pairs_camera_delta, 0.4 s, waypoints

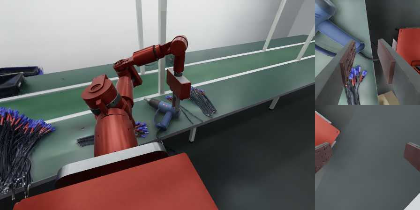R 433 572 -25, 15 81 56, 83 21 -52, 94. L 89 9 741, 1 81 58, 30 55 -78, 28. Base. Head 72 34. Camera 609, 0 -81 -58

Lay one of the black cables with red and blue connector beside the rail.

R: position x=+0 y=+0 z=+0 rotation rx=+0.0 ry=+0.0 rz=+0.0 | L: position x=+0 y=+0 z=+0 grip=-1 | base forward=-19 left=-3 turn_left=+2.2 | head pan=+0.0 tilt=-0.1
